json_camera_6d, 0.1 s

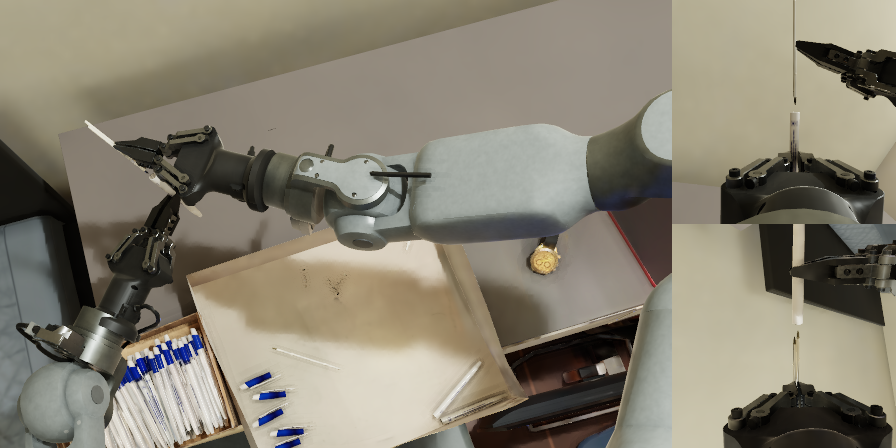R -252 -91 981, -94 -24 25, -31 89 -33, 4. L -207 -35 1073, 37 -88 29, 81 16 -56, 9. Camera 1248, 0 -26 -96
{"right": {"position": [-0.252, -0.091, 0.981], "rotation": [0.141, 0.390, 0.910, -0.311, 0.890, -0.333], "gripper": 0.004}, "left": {"position": [-0.207, -0.035, 1.073], "rotation": [-0.450, -0.444, -0.775, 0.812, 0.159, -0.562], "gripper": 0.009}}

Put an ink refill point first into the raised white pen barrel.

{"right": {"position": [-0.253, -0.092, 0.978], "rotation": [0.137, 0.388, 0.911, -0.310, 0.891, -0.332], "gripper": 0.000}, "left": {"position": [-0.207, -0.035, 1.073], "rotation": [-0.450, -0.443, -0.776, 0.812, 0.159, -0.561], "gripper": 0.000}}
